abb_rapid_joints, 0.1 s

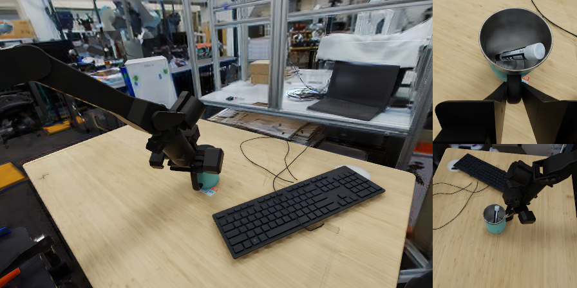R joints 0 132 91 -19 -13 -20, 541 35 91, 50 22 -84, 40 -92 -1, 16. Camera 212 -351 430, 66 59 -47, 63 -77 -9
MoveAbsJ [-0.4,131.8,91.1,-18.6,-13.0,-20.1], vmax, fine, tool0;
g_MoveTo 15.7;

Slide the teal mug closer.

MoveAbsJ [-0.4,130.9,91.4,-18.8,-13.2,-20.2], vmax, fine, tool0;
g_MoveTo 0.0;
